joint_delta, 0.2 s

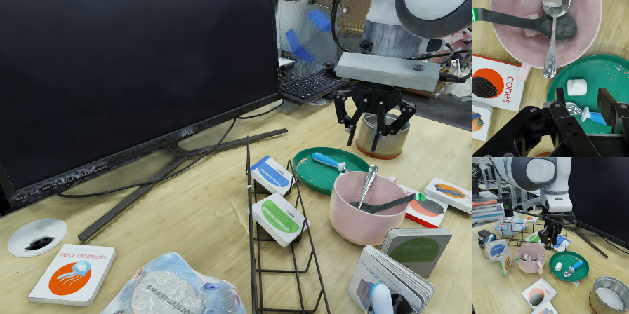R joints -1 9 -4 -129 2 138 66, 533 -50 139, -1 0 -100, 96 28 -1, 39. Camera 351 502 432, 57 -62 -54, -72 -69 3

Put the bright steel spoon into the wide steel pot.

R518461503444493521550501
